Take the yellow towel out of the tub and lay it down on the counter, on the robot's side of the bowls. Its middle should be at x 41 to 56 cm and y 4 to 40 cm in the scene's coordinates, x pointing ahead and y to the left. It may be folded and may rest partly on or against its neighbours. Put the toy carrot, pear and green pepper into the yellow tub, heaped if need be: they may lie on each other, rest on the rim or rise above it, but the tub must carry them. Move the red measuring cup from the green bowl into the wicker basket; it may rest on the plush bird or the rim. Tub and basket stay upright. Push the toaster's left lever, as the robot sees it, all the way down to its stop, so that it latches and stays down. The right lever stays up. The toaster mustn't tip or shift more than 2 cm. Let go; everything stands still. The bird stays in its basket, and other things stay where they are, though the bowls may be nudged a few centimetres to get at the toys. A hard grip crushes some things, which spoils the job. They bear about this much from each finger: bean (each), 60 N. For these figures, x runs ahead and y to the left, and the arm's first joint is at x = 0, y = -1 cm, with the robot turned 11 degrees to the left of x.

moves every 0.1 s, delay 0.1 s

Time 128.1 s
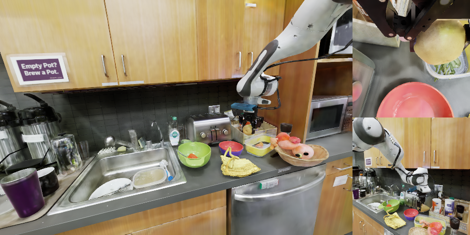C512 R615568427496600500462499592058e621443324

R567486500492500492490
R551489501494500493490
R539490501495500494490
R524490500496499495490
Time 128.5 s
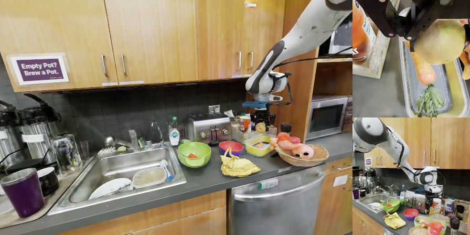C512 R632567427500600494462505592058e624444326

R515489499497499496490
R509488498497500497490
R507488497498500497490
R507487497498500498490
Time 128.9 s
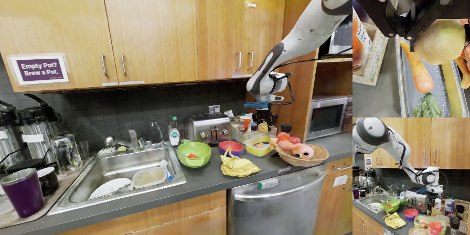C512 R634568428502600493461507592058e624445327

R507487497498500498490
R506488497
R504491497
R501494497
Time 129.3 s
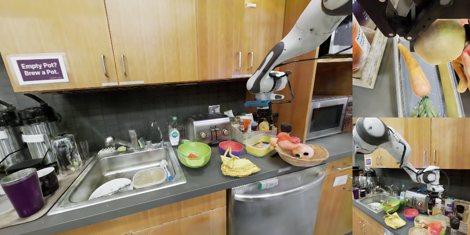C512 R636565428503600491461509591058e624445327

R499496497
R498498497
R498499498
R498501498
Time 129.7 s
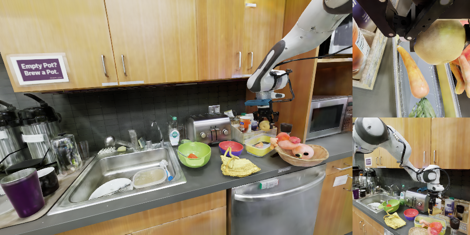C512 R636564428503600491461509592058e624445327

R499501498
R500502498
R500502498
R500501498
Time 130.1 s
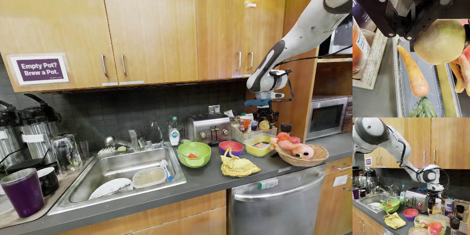C512 R636564427503600491461510592058e624444326

hold
hold
hold
hold
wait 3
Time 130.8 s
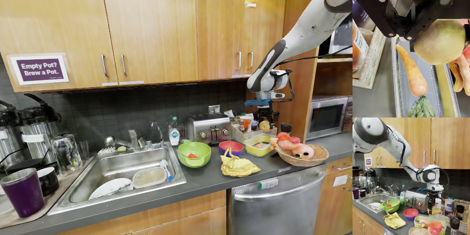C512 R636564427503600491462510592058e624444326

R500510502
R499520502
R498531503502500500490
R497537505
R496535506
R495532507
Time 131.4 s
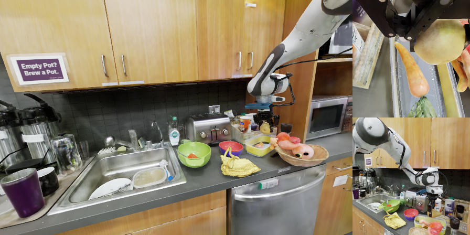C512 R636573426505600492461509592058e623446328

R496528507
R496524507
R497519507501501503490
R497517507501500503490
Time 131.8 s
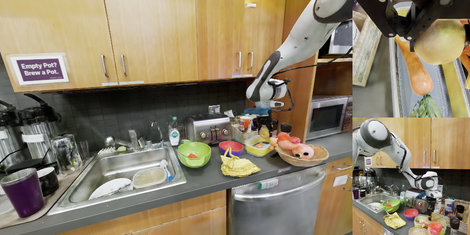C512 R635577426505600493462509592058e622448331

R498516507501500503490
R498516506
R499517506
R499518506
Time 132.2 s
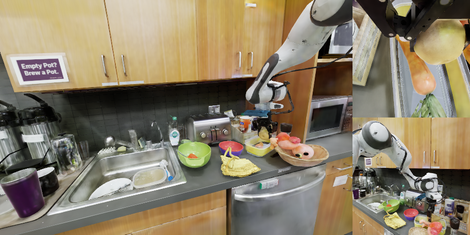C512 R635580426505600493462508592058e621449332

R499517506
R498514506500499503514
R498511506500499503511
R498509506500499503511
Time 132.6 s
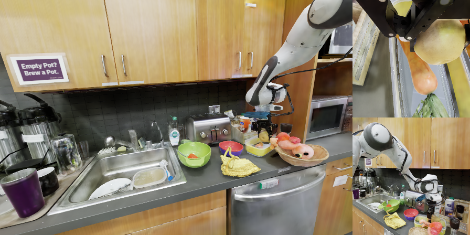C512 R635582426506600493463509592066e621450333

R498507506501499503506
R499507506501499503500
R500507506
R500505504
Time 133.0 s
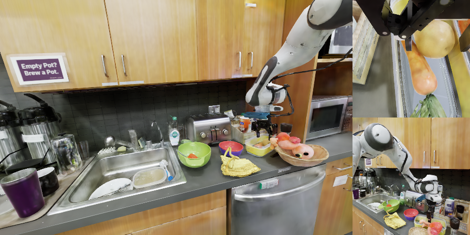C512 R635583427503600494462507592069e621450334

R500503504
R499501504
R499499503
R500499502
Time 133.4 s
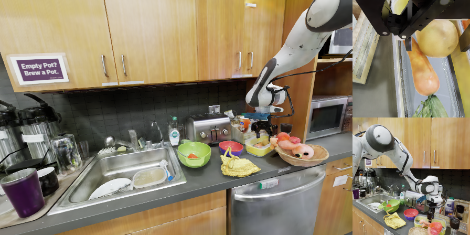C512 R635584428503600494462507592069e621451335

hold
hold
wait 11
R500487499
R500475499
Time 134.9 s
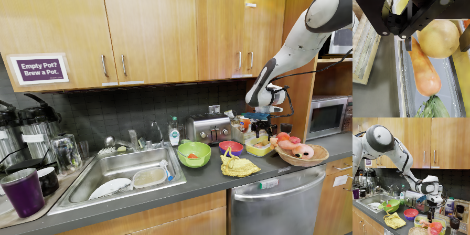C512 R635584428503600494462507592069e621450334

R495453498499501500500
R490434496499503500500
R466436489498506500500
R443445483497510500500
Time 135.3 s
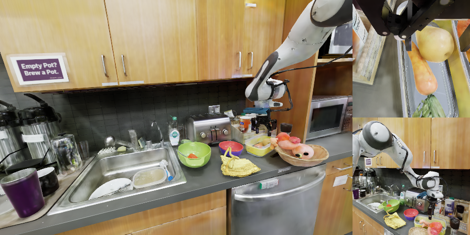C512 R632571429501600492463508592069e622447330

R425467477496512499500
R416484475495513498500
R415495475495513498500
R417499476495514498500
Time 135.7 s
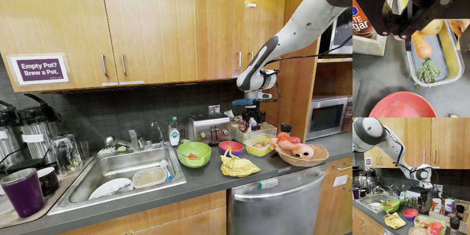C512 R604563421498599486473513595069e618444323

R418499478495514498500
R417498480495515499500
R416498482495515500500
R415500483495515500500
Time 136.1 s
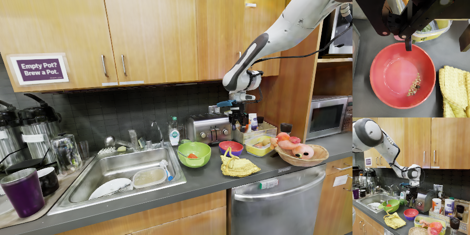C512 R581562414496598482482517597069e613444322

R414501483495515499500
R414502484495515499500
R413503484495515499500
R413503485495515499500
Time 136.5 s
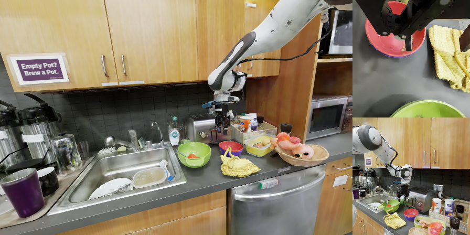C512 R552562406491597477495523597069e605448323

R415507486495515499500
R416512487495516499500
R429521490495514499500
R441530492496513499500
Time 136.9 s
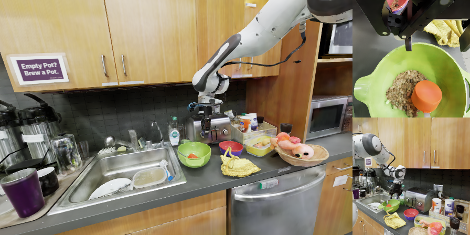C512 R530564401488596474504527596069e598453325

R458530497497510499500
R469528500498509499500
R480518504500507499500
R487509506501506499500
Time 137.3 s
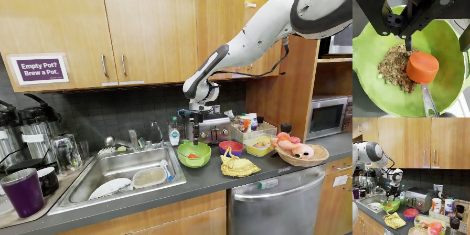C512 R520572398487595470510531595069e592458328

R491503506501505499500
R493501505501505499500
R494501503501505499500
R495502502501504499500
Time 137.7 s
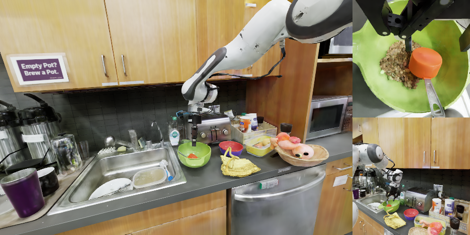C512 R519572399486595471511531594069e591460329

R496503502501503499500
R496503501
R497502501
R499501501
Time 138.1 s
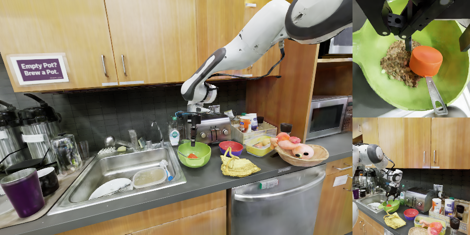C512 R518573399486595472514530594069e591460329

hold
hold
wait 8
R500507497502505498506
R500515495503511495506
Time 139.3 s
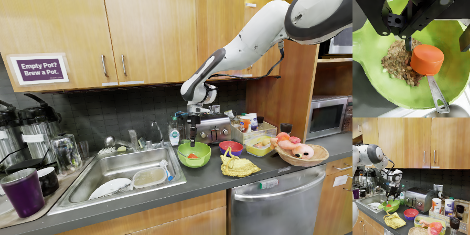C512 R518573400486595473517529594073e590461328

R499521492503511495500
R500525489502509495500
R501526490501505497500
R502526492501503498500
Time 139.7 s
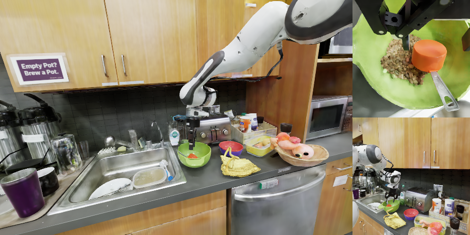C512 R517579398487596476525527593075e588461327

R502524494
R500522494
R499517493
R498515493
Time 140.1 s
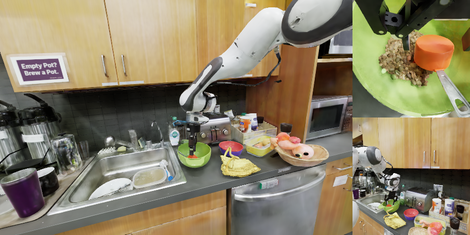C512 R517585397489597477526525593075e587463328

R497513493
R497512493
R497511493
R497511493
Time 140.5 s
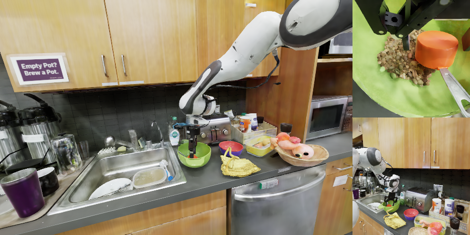C512 R517588397489597477526525593075e586464328

R497510493
R497508493
R498506494
R498504494
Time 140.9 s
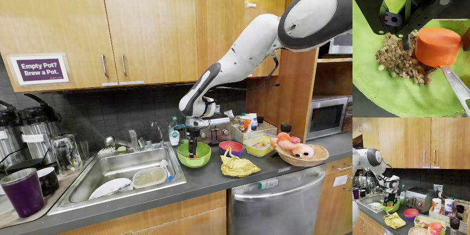C512 R517590397489597477526525593075e585465328

R498503494
R498503494499501501460
R498503494499501501460
R499502495499501501460
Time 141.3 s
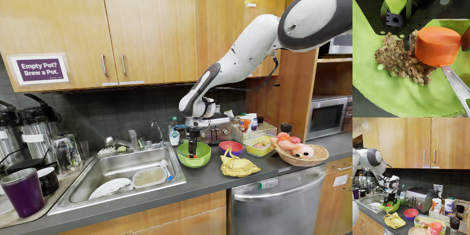C512 R516590396489597477526525593062e585465328

R499501497500501501460
R500501498500501500460
R500501498500500500460
R500501498500500500460
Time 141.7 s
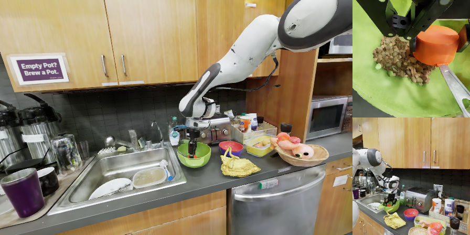C512 R516590396488597477527525593059e585465328

R500500498
R500500498
R501500498
R501500498
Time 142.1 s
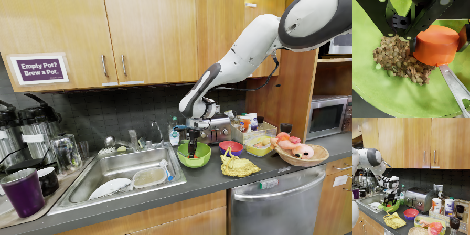C512 R516590396488597477527525593059e585465328

R501500498
R501500498
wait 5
R502489503
R504477506
R506460510
R509445513
